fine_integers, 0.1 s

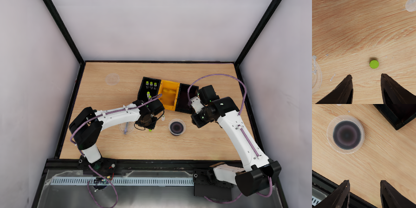R 227 -183 208, 19 17 -97, 64 -77 -1, 35. L 233 61 72, 16 -4 -99, -19 -98 1, 31. Camera -133 -22 968, 49 5 -87, 11 -99 0
22719,-18264,20795,-28463,-10300,-3672,3519,23286,6149,7164,30900,-3013,2560,3055

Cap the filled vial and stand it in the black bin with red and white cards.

22707,-18269,20791,-28468,-10301,-3645,3600,22557,5246,6777,31047,-3312,1668,2950
